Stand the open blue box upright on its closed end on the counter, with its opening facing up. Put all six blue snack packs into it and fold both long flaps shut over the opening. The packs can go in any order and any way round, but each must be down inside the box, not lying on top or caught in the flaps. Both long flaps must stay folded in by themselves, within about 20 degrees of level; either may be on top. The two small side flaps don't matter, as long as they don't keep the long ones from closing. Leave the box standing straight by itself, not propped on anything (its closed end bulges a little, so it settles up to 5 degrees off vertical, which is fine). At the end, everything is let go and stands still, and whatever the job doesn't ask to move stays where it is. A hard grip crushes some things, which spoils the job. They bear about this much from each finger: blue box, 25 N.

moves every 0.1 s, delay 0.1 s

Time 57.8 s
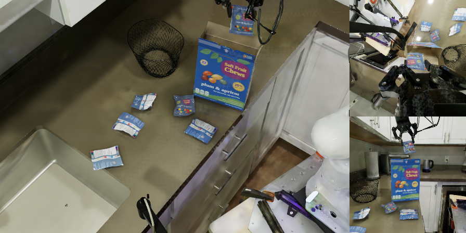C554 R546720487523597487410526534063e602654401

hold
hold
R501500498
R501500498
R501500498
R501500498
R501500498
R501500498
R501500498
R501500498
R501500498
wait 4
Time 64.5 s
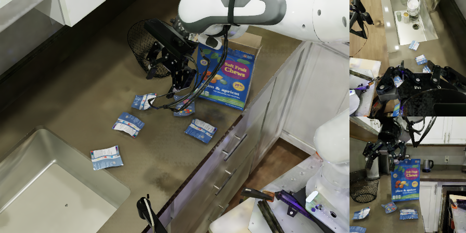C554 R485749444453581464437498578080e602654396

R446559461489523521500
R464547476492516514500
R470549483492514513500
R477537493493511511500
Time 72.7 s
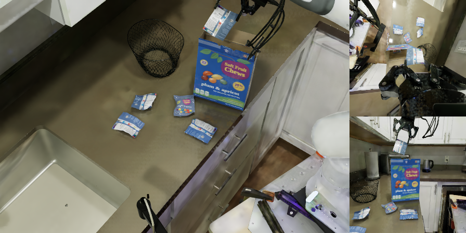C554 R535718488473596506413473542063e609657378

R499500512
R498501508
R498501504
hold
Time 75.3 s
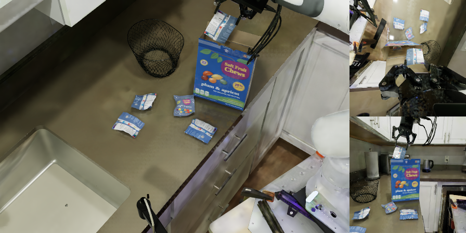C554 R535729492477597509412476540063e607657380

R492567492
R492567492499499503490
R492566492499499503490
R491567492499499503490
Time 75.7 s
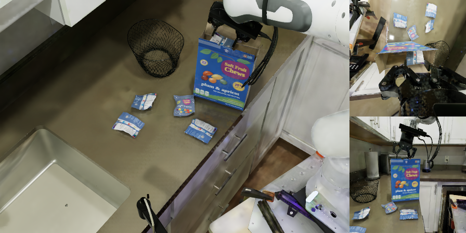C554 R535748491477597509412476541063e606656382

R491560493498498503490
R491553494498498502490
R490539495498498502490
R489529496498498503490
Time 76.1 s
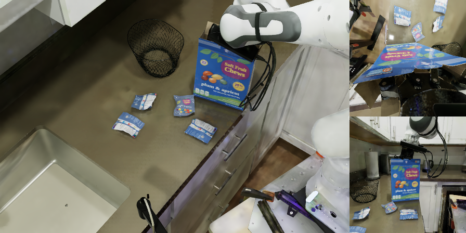C554 R535766489477597510412475541063e604655388

R489516497498498503514
R490508497498498503510
R490503497499498502510
R491501497499498502505
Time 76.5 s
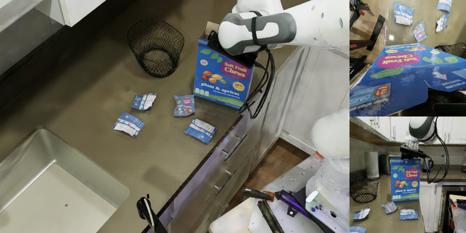C554 R535771489477597509412475541070e603654392

R491501497499498502500
R491501497498499502500
R492501497
R494501499
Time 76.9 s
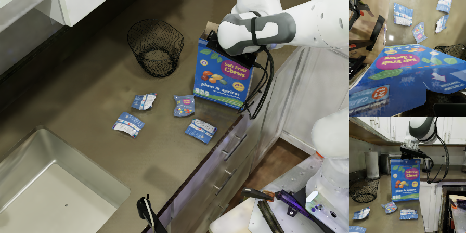C554 R534772488476597509412475541073e603654392

R495500500
R497499501
R498499501
hold
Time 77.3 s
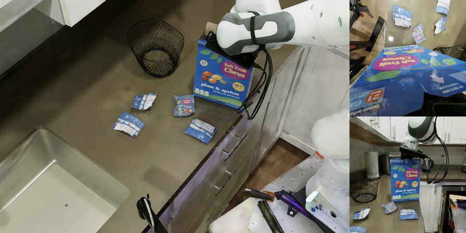C554 R533772488475597508412474541073e603654393

hold
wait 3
R501488501
R502477501
R503454503
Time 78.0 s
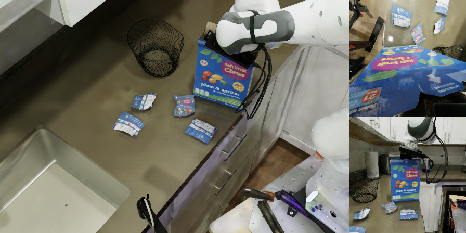C554 R532771489475596508412474540073e603654393

R506436502
R509422503
R512417503
R515421502501499496500
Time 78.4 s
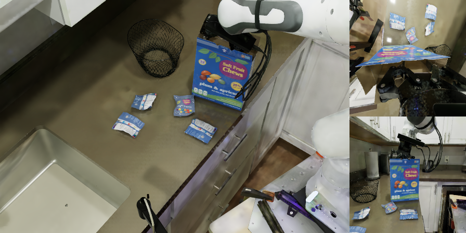C554 R530754490472596507413472540073e605655387

R516428501501499494500
R516451495500490490500
R515471490499483486500
R513488486499475483500
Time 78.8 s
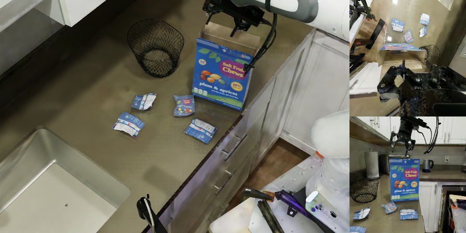C554 R531734490474596506409473533073e607656381

R511497485499471481500
R507501484499468481500
R505502484498467481500
R504501484498466481500
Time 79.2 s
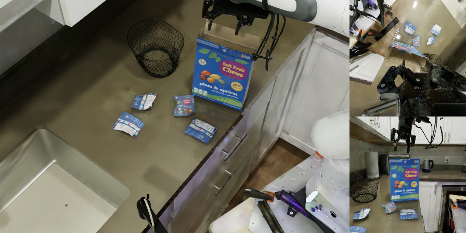C554 R532732484487599500401487505073e606656383

R504500485499466480500
R503500486499466480500
R502500487500467480500
R501500487500467480505
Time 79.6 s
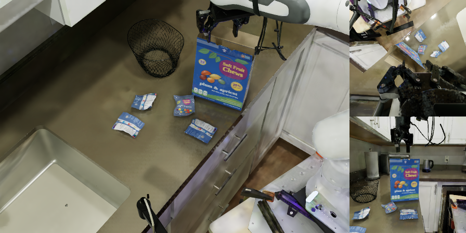C554 R531733478504600497405503470073e606655387

R501500488500467481505
R501500489500466481505
R500500490500466481500
R500501491501467480500
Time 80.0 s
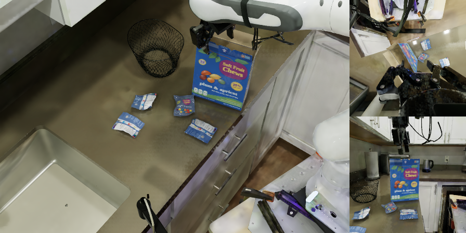C554 R530734472520598501422517439078e604654390

R499502491501467480500
R498503492501467480500
R497503493502467481500
R496504494502467481500
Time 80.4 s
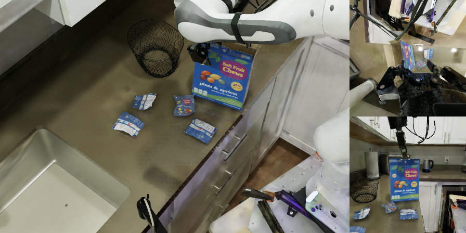C554 R527736467534593510452527417078e602654393

R495505494502467481500
R495506495503466481500
R494508496503466481500
R495511497504466481500
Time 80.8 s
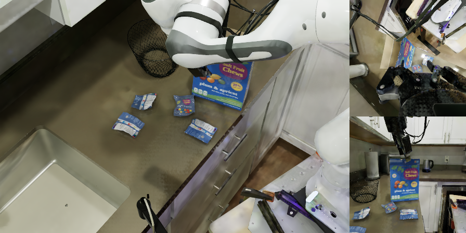C554 R524739463543587523488531406078e600654395

R495514497504466482500
R494517498505466482500
R492519500505466483500
R489523501506465484500
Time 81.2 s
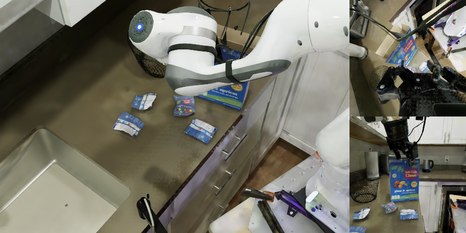C554 R522744460547579539525530408078e599654397

R487526502506465485500
R487529503506464485500
R486532503506464485500
R486535504507464485500
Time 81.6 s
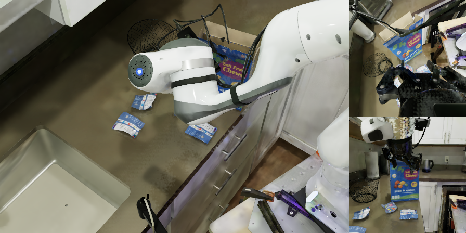C554 R518752458543571556559525423078e597655398

R485538504507464486500
R484544504506463486500
R484547504506463486500
R483553505506463487500
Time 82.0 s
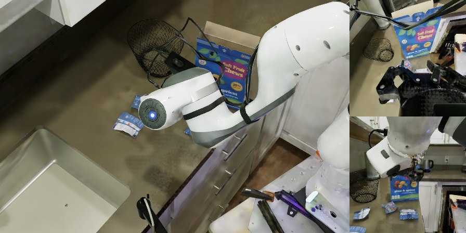C554 R514764458530563572585516450078e594655401

R483558505506463487500
R483558505505467489500
R484557504504471491500
R486546502503479495500
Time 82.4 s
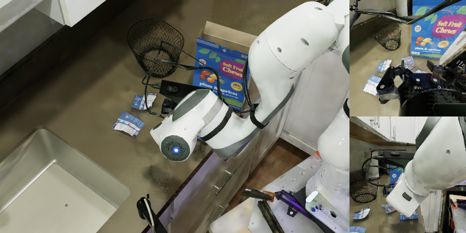C554 R511779460512555583599503483078e588657410

R488536500502484498500
R490521499501490501500
R492509499502494502500
R493501500503497504500
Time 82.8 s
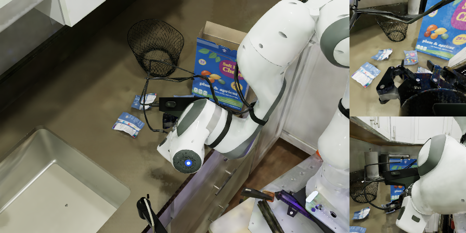C554 R509791460504555583600497498078e581661420

R493497500503497504500
R494496501503498504500
R494496501503498504500
R496496501503499504500
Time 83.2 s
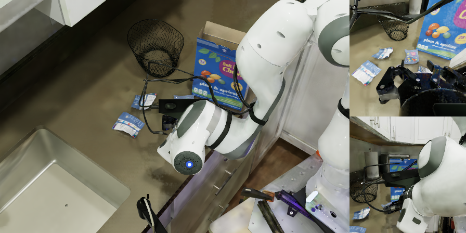C554 R508791460502555584600497500078e581661420

R498497501502499503500
R500498501
R502498501
R502499501
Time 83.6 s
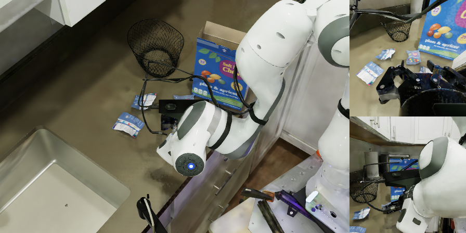C554 R507791460499553585600500501078e581661420

R502498501
R501498501
R501498500
R501498500
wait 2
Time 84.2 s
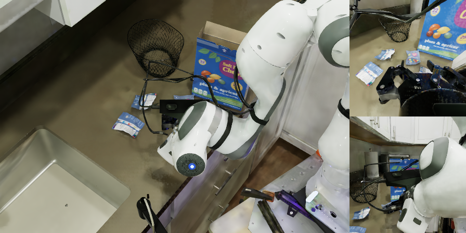C554 R507790461499553585600500501078e581661420

hold
hold
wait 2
R499510508
R499519517
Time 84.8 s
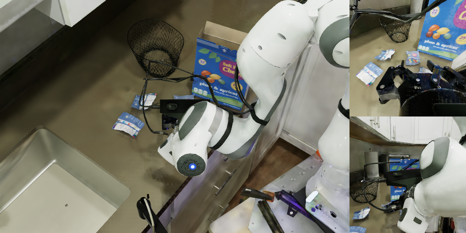C554 R507790461499552585600500501078e581661420

R499527522
R499535523
R498534516
R496529509
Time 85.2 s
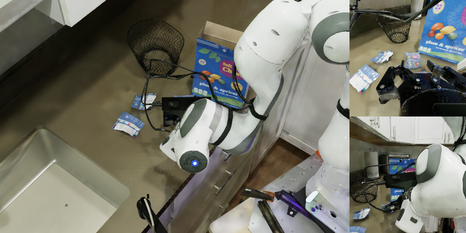C554 R508794467498551586600501502078e579663424

R494522504
R493516501
R493513501
R494512501
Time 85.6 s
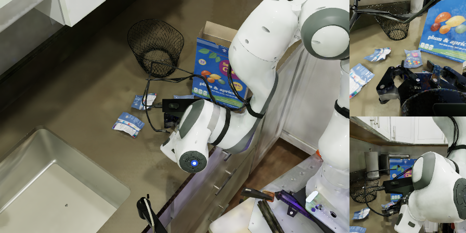C554 R509799468499552585600500501078e576666428

R495511501
R495511501
R495510502499501499492
R495509502499501499492
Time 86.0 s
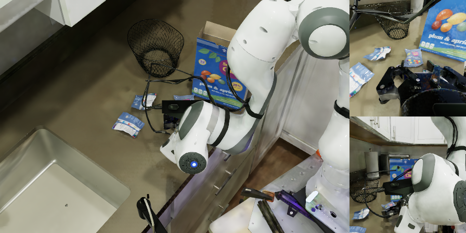C554 R508800468499553585600500502078e575666429

R495508502499501499478
R496507502500501499485
R496506502500501499460
R496505501499500499466
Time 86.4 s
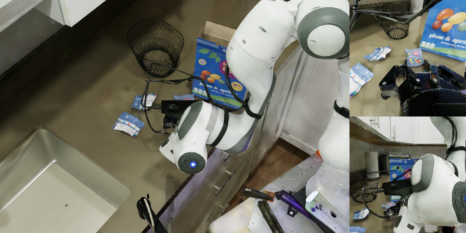C554 R508800468499552585600500501061e575667429

R495498494499500500466
R494490488498500500466
R497470480495501499490
R501451474491503499490
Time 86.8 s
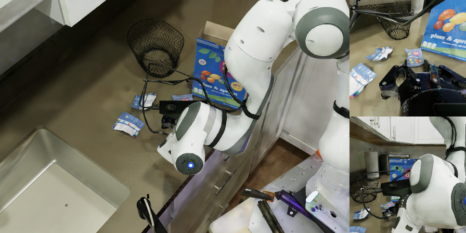C554 R506800467499552585600501501061e575666428

R511428475485505499490
R512434485488504500490
R520425492488504500490
R523443496492502501490
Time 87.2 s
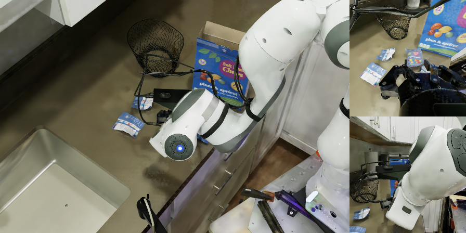C554 R505786459505564577600499494061e585659415

R528439494488503500490
R524450496491502501490
R526437494487504502490
R529425490482505503490
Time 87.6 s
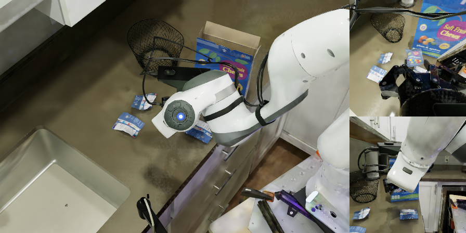C554 R511771458511573567599496488061e600655395

R534413487476507503490
R539405489473509502490
R540403488470510502490
R540412492467510502490
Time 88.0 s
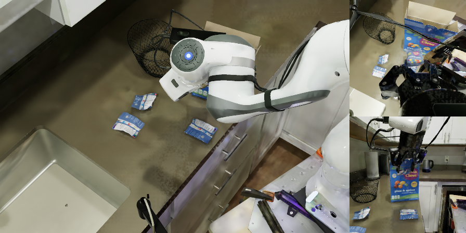C554 R520748456516586548597494478061e616656383

R538420496464510502490
R536433507463511502490
R534442516462511502490
R529460538463511502490
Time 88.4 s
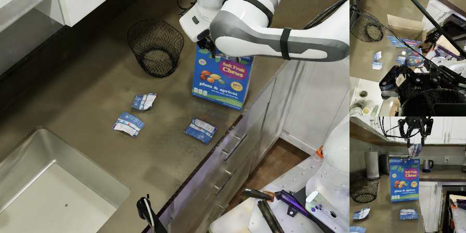C554 R535724456519597515594486468061e623656384

R524474557464511502490
R513491566471508502490
R503502567477506502490
R493506552485502502490
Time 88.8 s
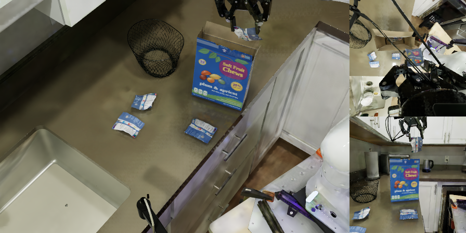C554 R546717472518597483589476462061e615653397

R489503537490500502490
R488497519494499503490
R490492507496498504490
R493489500497498505490
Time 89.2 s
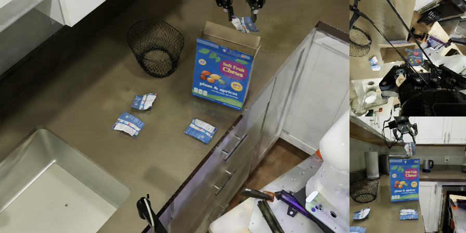C554 R545721484519594473588471462061e606653410

R495489498498499505490
R496491497498499505490
R497492497498499504490
R498494498498499504490
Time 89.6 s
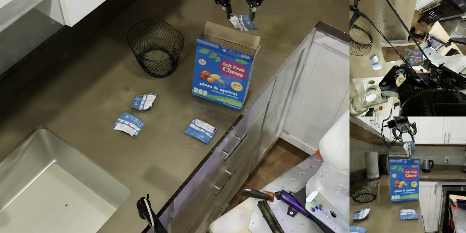C554 R544719484518594473588472463061e606654411

R499496498
R500498498
hold
hold
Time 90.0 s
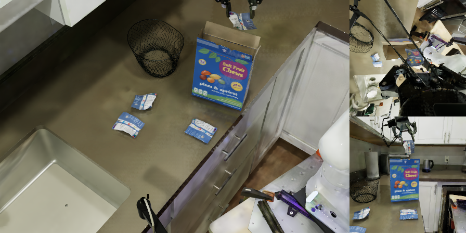C554 R544718484515594471590474464061e606654411

hold
hold
hold
R501502500
R501502500
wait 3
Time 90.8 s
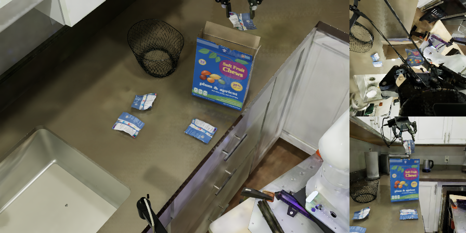C554 R544718483515594471590474464061e606654411

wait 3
R498509500
R495518500
R493536499501501500490
R490550499
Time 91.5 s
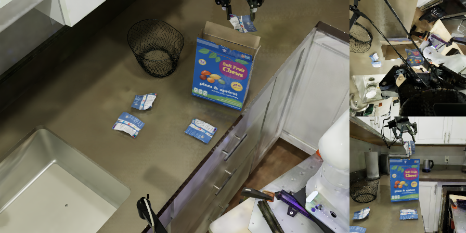C554 R544720483516594470589474464061e606654411

R491560497
R492565496
R493566496
R493566496
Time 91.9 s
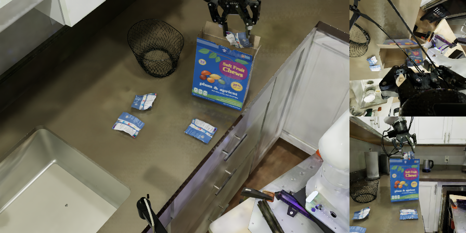C554 R543737482516594471590473464061e605654411

R492565497
R492564497
R492558497
R492551498
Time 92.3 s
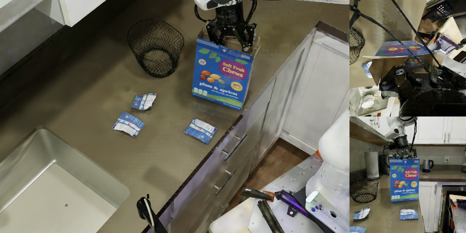C554 R543755480516594471589473464061e604654412

R492538499
R491528500
R491516501501501501514
R491508502501501501510
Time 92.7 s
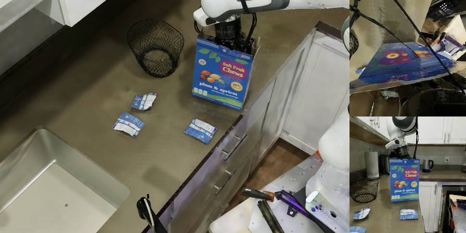C554 R543767479517594471589473464061e602654415

R491504503501501501510
R491503503501501501505
R491503503
R492503503
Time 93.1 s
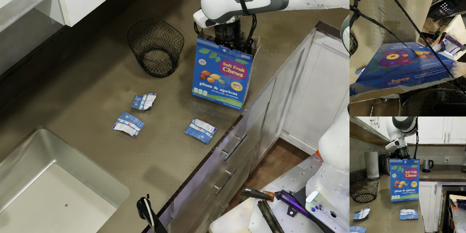C554 R543768479516594471589473464071e601655415

R493503502
R494502501
R496501501
R497500501
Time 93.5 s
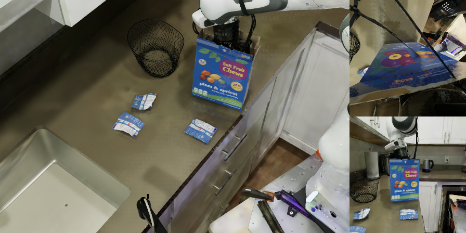C554 R541768480515595471589474463071e601655416

R498499501
R499499501
hold
hold
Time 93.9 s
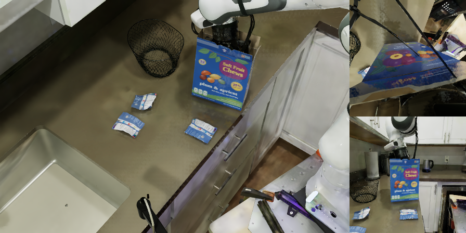C554 R540768480515595471589474463071e601655416

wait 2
R501488501
R502477502
R503454503
R506436502
R508422502
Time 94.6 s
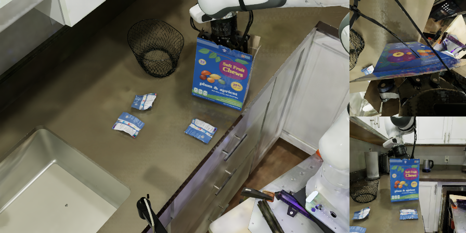C554 R539763481515595471589475463071e601655415

R509416502
R502422497503500499500
R495430492506499498500
R472458479514496497500
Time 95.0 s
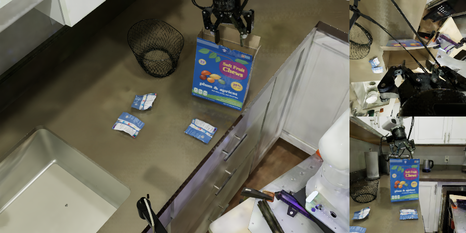C554 R538740482514595473590476463071e604654411

R452481467521493495500
R439508461528491494507
R433526463532491494507
R438543471533491495508
